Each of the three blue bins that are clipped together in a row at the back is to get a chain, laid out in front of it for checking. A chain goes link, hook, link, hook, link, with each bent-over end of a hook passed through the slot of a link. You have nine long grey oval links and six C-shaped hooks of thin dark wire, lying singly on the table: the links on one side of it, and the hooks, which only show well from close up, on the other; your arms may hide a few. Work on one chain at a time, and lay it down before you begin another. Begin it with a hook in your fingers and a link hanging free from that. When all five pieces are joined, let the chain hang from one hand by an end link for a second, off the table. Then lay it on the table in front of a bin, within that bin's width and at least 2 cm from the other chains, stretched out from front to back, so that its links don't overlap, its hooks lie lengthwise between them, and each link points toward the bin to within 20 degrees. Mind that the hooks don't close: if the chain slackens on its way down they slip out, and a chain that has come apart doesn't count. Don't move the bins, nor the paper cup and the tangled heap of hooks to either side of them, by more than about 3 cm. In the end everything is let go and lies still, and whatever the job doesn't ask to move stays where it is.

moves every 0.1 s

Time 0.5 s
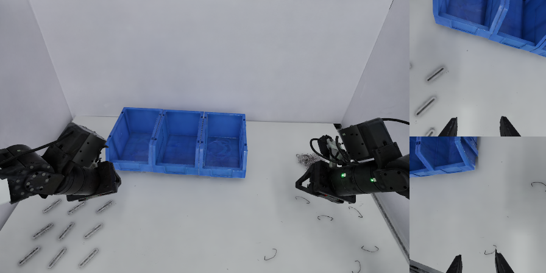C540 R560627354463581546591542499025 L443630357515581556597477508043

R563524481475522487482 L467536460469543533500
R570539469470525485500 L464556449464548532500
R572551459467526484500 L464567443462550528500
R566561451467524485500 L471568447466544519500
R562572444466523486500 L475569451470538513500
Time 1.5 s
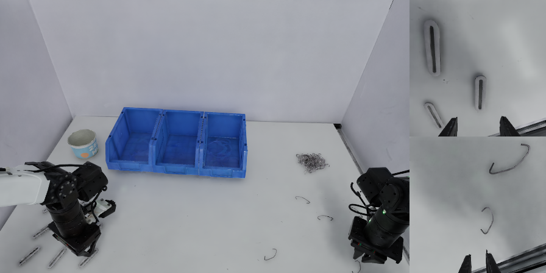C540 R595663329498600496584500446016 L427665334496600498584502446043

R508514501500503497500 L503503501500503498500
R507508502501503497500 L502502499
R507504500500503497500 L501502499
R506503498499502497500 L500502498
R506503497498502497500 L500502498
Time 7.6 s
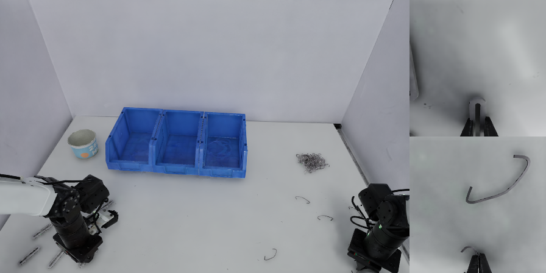C540 R600675329501600498581498442003 L427675333499600498584500446012

R485471527513486495500 L517473513509503494500
R476459543521479493500 L527463522514504491500
R460449563532470491500 L542456532522506486500
R449445574539465490500 L550454538526507482500
R435443576545462491500 L558455540530508479500
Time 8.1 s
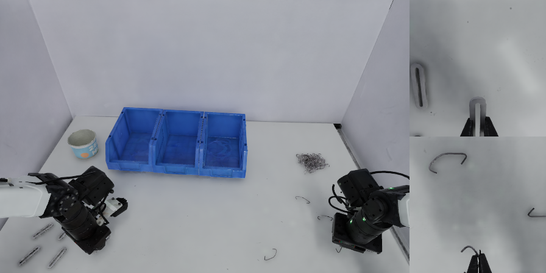C540 R588665343506597523596502471003 L437666339509599514580501440012

R424440577549462492500 L564454542533508475500
R412435568553464496500 L568452540534509472500
R403428561556466500500 L569451536534509470500
R397425543556469505500 L566451527533508469500
R396426526555472508500 L566448522533509467500
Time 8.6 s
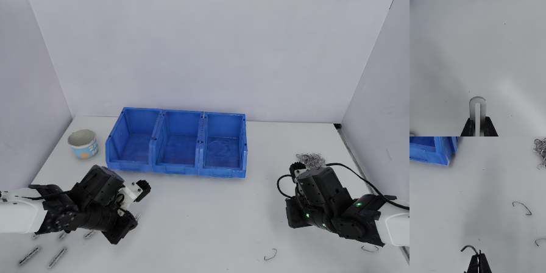C540 R555649359485571569598500521003 L458657348537583542572503431012

R401430502552476512500 L563443515533509465500
R405428486550478517500 L561437511534509462500
R414425477546482521500 L556432503533509460500
R422423474542486525500 L552428496533509458500
R434428480534490525500 L547429492530509459500
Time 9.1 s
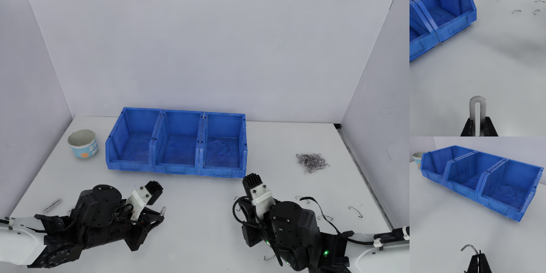C540 R521636350453530583586494550003 L476648346567550556563502423012

R445436485527493524500 L542431490528508460500
R457445498520497520500 L538435493524507463500
R461448508515499518500 L535436496522506466500
R467453511511499515500 L531442503518503472500
R474460509508499513500 L528447508514502477500
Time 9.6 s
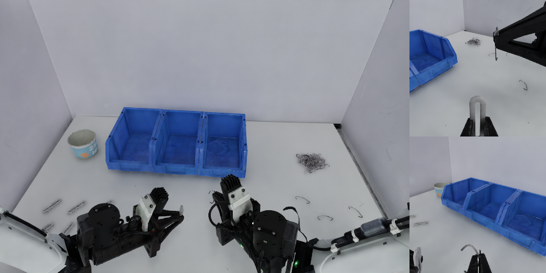C540 R507629350448512584585495553003 L487641343581521555557501417012

R482468505506499510500 L524452511511501482500
R486473503505499509500 L522454513509500485500
R489475501504498508500 L516461509508500488500
R490474500504498508500 L512469507506500490500
R490474499504498508500 L509473504505500491500
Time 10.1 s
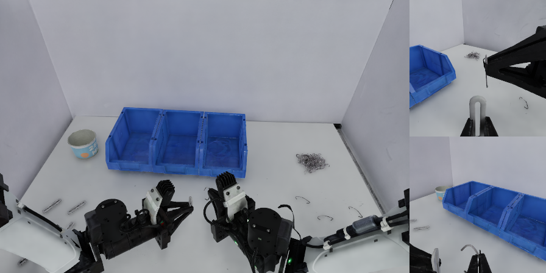C540 R504628352447509585585496553003 L493636346582512556556500417012

R490474499504498508500 L507474504505500492500
R490474499504498508500 L507472503505500492500
R492476499504498507500 L507471503505500491500
R495484499503499505500 L507471503505500491500
R498492498501499503500 L507471503505500492500
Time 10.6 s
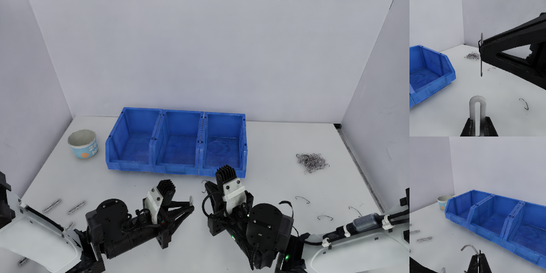C540 R503622352447503585585499553003 L494635347582510556556500417012

R499496498 L506474502505500492500
R499498498 L503481501504500495500
R499498498 L500489500502500497500
R499498499 L499494500
R499498499 L499495500
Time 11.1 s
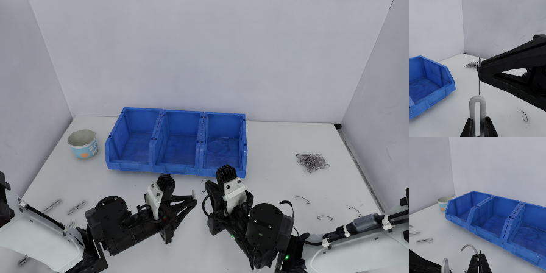C540 R502622352447503585585499553003 L495630347583504556556500417012

R500499499 L499496500
L499497500
hold
hold
L500503501
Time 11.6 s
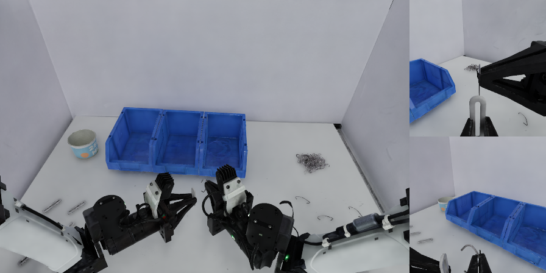C540 R502622352447503585585499553003 L495628347583502556556500417012

L500503501
L500503501
L500503501
L500503500
L500503500
L500503500
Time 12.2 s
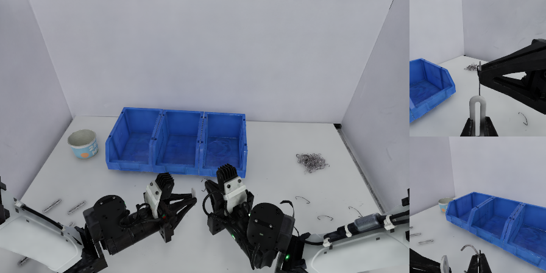C540 R502621352447502585585500553003 L495628347583503556556500417012

L500502500
hold
hold
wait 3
R499501500 L501500501
L502500501
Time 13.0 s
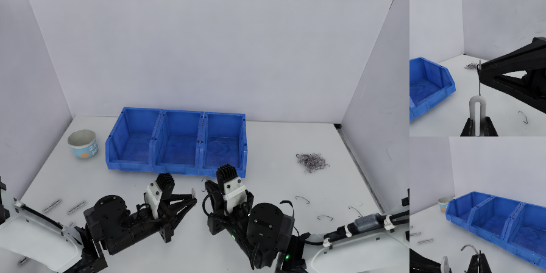C540 R502622352447503585585500553003 L495629347583504556556500417012

R498500501 L503500503
R498500501 L505502503
R498500501 L506504504
R498500501 L507506504
R498500501 L506510504
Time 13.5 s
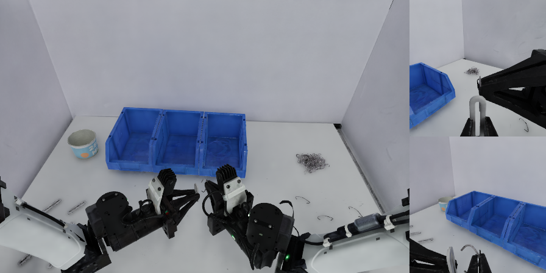C540 R502622352447503585585500553003 L497626348583500556556500417012

R498500501 L505512504
R498500501 L503513502499500503500
L502513502
R499502501 L501512501
R499502501 L501511501
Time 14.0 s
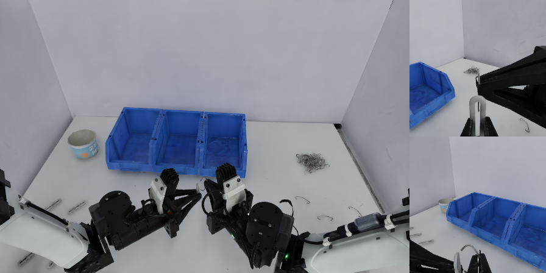C540 R502621352447502585585500553003 L498627349583501556556500417012

R500503500 L501510500
R500503500 L501509500
R500503500 L501505500
R500503500
R500503500
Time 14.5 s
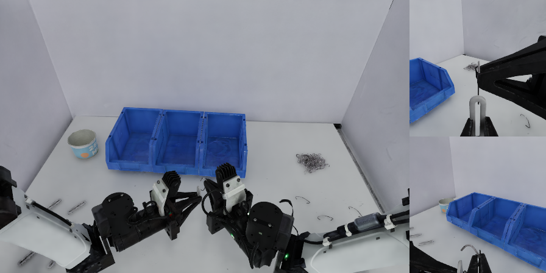C540 R502621352447502585585500553003 L498629349583504556556500417012

R500503500
R500502500
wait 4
L500499501
L501499501
L502499502
L503499502
